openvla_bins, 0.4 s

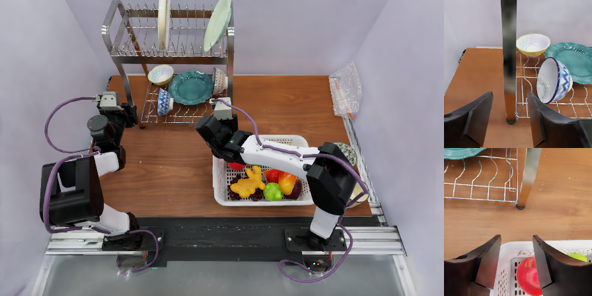R 10 -67 844, 5 -53 84, 99 -6 -9, 45. L -350 -150 860, 0 -85 52, 100 -1 -2, 47. Camera 857, 0 -49 -87

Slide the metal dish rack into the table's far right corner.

134 107 139 184 120 128 139 128 128 128 128 128 128 142
